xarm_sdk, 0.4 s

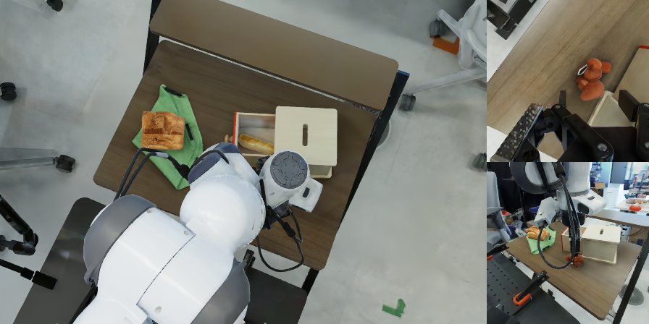R 517 -98 101, 10 11 -99, 68 71 15, 68. Camera 173 -187 1412, 28 13 -95, 43 -90 0
arm.set_servo_cartesian([517.1, -97.6, 100.9, 171.5, -0.1, 136.2])
arm.set_gripper_position(655)

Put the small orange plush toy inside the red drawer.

arm.set_servo_cartesian([531.9, -97.3, 89.4, 169.9, -0.1, 136.1])
arm.set_gripper_position(650)
